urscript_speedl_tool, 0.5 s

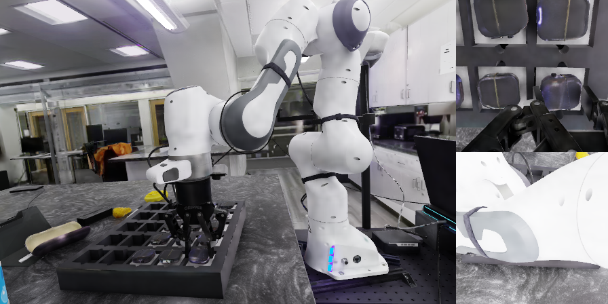R -84 278 511, 0 100 0, 98 0 -18, 44. Camera 349, -1 13 99, 100 8 0

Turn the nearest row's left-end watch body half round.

speedl(in_tool([0.003, 0.001, -0.036, 0.00, 0.00, 0.00]), a=5)
rq_move(96)
